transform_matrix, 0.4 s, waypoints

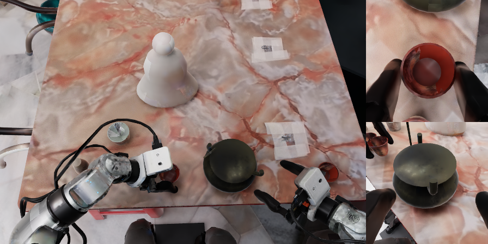R 213 -209 446, 65 62 -43, 69 -72 0, 75. L 245 14 378, 10 -64 -76, -98 -18 3, 50. Camera 76 -11 1059, 41 -1 -91, -3 -100 0
right matrix: 0.317 0.689 0.651 0.213 0.296 -0.725 0.622 -0.209 0.901 -0.004 -0.434 0.446; gripper: 0.075
left matrix: 0.154 -0.983 0.096 0.245 -0.746 -0.180 -0.641 0.014 0.647 0.027 -0.762 0.378; gripper: 0.050

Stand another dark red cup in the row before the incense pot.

right matrix: 0.318 0.689 0.652 0.213 0.297 -0.725 0.621 -0.209 0.900 -0.004 -0.435 0.446
left matrix: 0.157 -0.982 0.101 0.242 -0.754 -0.186 -0.630 0.017 0.638 0.023 -0.770 0.367; gripper: 0.032
